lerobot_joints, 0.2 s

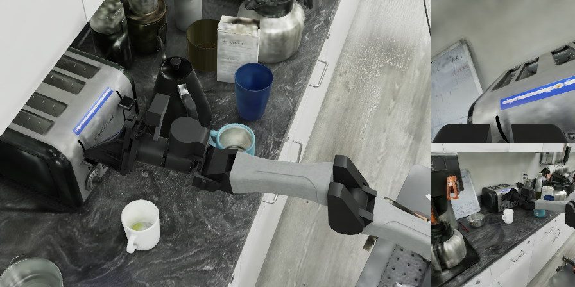R joints 15 161 151 20 -5 28, 732 229 143, 93 33 16, 36 -81 -46, 0. Camera 194 686 1072, 30 -52 -80, -86 -51 1
{"j1.pos": 14.8, "j2.pos": 161.2, "j3.pos": 150.5, "j4.pos": 19.8, "j5.pos": -4.6, "j6.pos": 28.4, "grip.pos": 0}

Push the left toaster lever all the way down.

{"j1.pos": 14.8, "j2.pos": 162.4, "j3.pos": 150.2, "j4.pos": 12.6, "j5.pos": -4.9, "j6.pos": 28.0, "grip.pos": 0}
